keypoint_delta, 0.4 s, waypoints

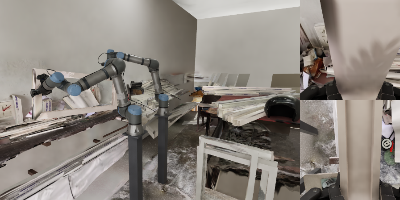R -459 178 1925, -8 99 -13, -86 0 52, 47. L -854 242 1269, -79 49 38, 50 13 86, 52. Camera 600, 0 21 98, 100 0 0

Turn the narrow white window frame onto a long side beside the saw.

R496501494469502529539502487 L499525498482494470522506538
